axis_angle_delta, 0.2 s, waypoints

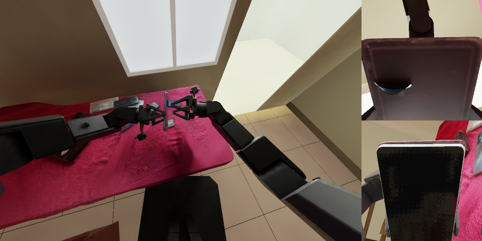R 510 49 191, 1 100 0, 34 0 -94, 99. L 480 92 179, 0 -100 0, 34 0 -94, 73. Base. Camera 220 24 563, 53 -1 -85, 0 -100 1

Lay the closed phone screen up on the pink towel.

right position: -0.1 1.3 0.4; rotation: 0.72 -0.47 0.52 0.7; gripper: 10.0
left rotation: -0.69 0.10 -0.72 0.1; gripper: 5.8
base: 0.0 0.0 0.0
